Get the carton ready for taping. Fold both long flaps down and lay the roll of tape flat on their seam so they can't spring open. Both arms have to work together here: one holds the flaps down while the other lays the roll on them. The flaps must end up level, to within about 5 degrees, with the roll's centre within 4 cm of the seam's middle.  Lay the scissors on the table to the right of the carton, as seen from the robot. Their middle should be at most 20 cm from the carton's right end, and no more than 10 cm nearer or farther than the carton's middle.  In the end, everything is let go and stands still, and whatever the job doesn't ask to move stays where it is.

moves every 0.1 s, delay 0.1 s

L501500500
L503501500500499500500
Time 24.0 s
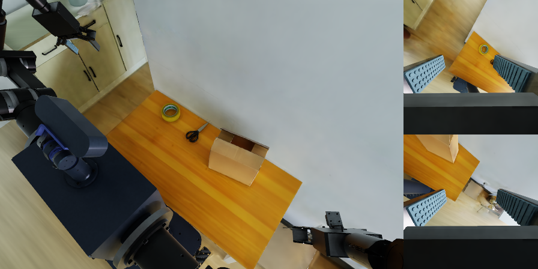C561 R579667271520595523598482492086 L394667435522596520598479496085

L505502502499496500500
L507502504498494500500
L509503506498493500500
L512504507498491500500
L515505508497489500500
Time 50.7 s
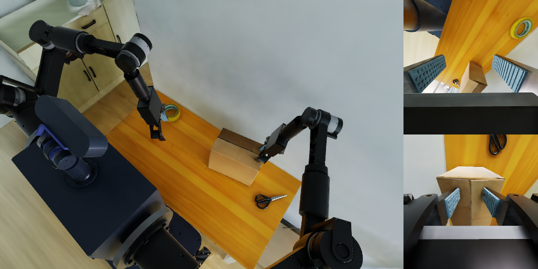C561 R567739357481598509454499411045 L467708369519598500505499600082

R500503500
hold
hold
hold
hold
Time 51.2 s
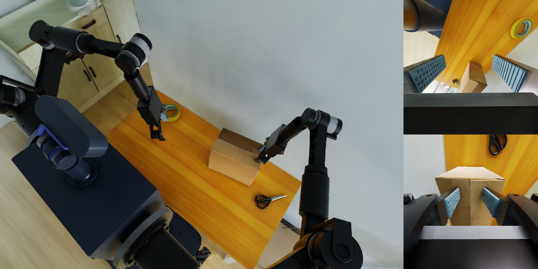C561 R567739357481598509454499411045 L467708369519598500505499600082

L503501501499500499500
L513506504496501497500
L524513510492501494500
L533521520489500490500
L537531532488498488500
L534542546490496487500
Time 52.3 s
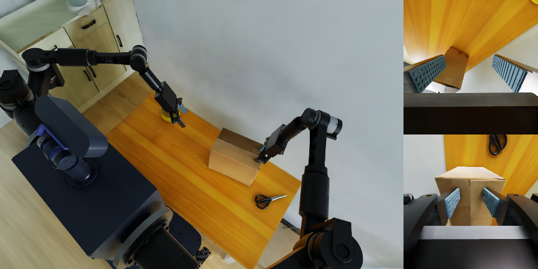C561 R567739357481598509454499411045 L484748409550586486503514599082

L445579562509495501500
L444566549509496502500
L452549534507498503500
L469529519504499502500
L487511507
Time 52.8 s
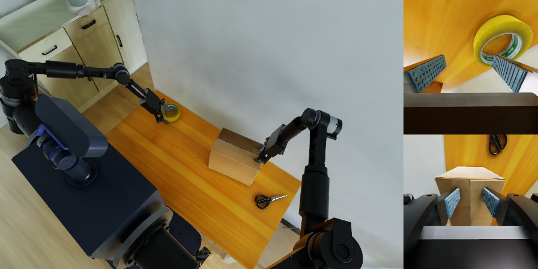C561 R567739357481598509454499411045 L458783436549587502497499600082

L497502502
hold
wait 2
L502505502
L503511505
L502508503
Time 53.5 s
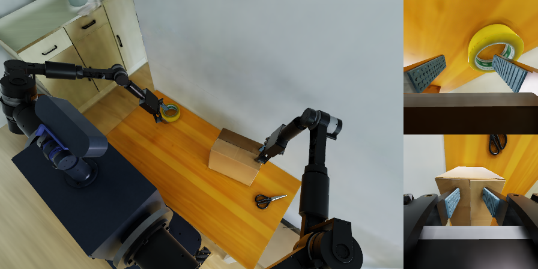C561 R567739357481598509454499411045 L458784437549587503497498600082

L503507501500500500489
L505510501500500500489
L507513501500500500470
L507513500500500500479
L504507499500500500460
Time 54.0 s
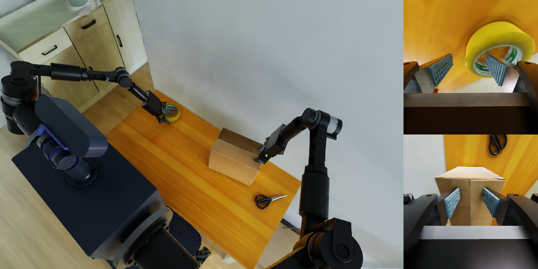C561 R567739357481598509454499411045 L460790438549587503496499600054

L501502500500500500462
L500500501500500500471
L501500500500500500489
L500501500500500500489
L500500500500500500489
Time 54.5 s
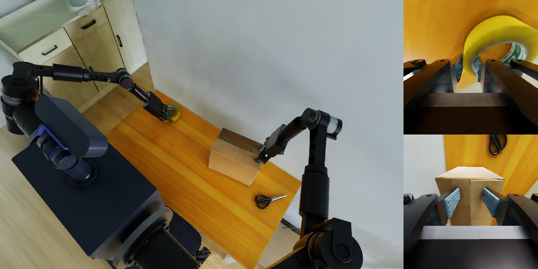C561 R567739357481598509454499411045 L461791438549587503497498600020

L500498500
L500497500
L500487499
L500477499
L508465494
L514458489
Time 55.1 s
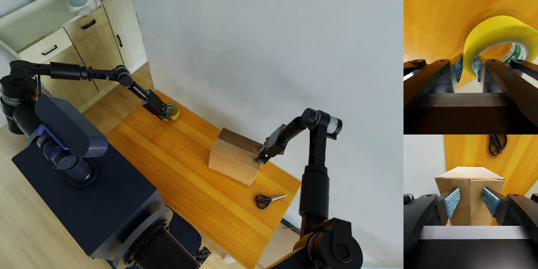C561 R567739357481598509454499411045 L462784437549587503496499600020

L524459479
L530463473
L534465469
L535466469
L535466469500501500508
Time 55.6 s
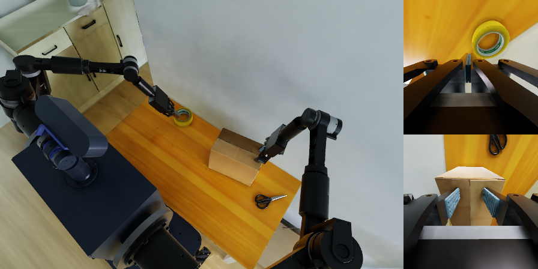C561 R567739357481598509454499411045 L476764425549587503495499600001

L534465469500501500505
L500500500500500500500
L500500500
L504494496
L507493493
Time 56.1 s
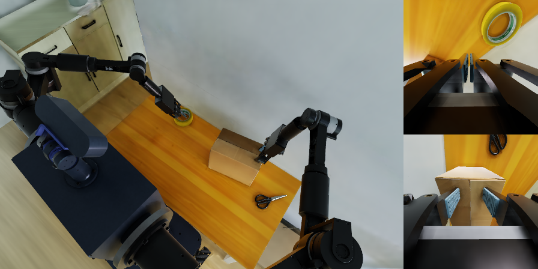C561 R567739357481598509454499411045 L484756417549587503495499600004

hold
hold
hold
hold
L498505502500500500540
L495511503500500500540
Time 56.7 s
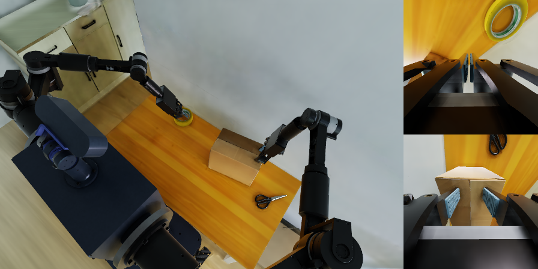C561 R567739357481598509454499411045 L485755416549587503496499600008

L494513504500500500540
L494512505500500500540
L494512504500500500540
L494513504500500500528
L494513504500500500513
